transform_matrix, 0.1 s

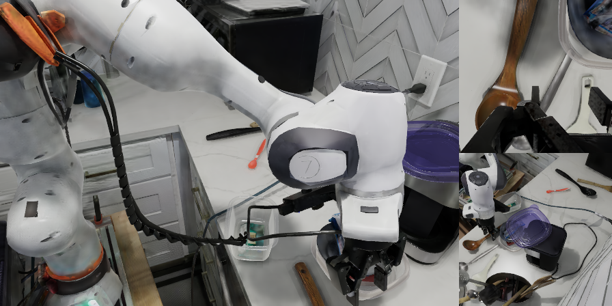R 442 -387 98, 4 -25 -97, 100 -1 4, 55. Camera 118 -554 592, 35 74 -58, 90 -44 -2
matrix: 0.025 0.999 0.037 0.442 0.969 -0.015 -0.248 -0.387 -0.247 0.042 -0.968 0.098; gripper: 0.055

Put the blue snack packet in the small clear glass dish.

matrix: 0.180 0.982 0.052 0.430 0.945 -0.158 -0.286 -0.335 -0.273 0.101 -0.957 0.115; gripper: 0.056
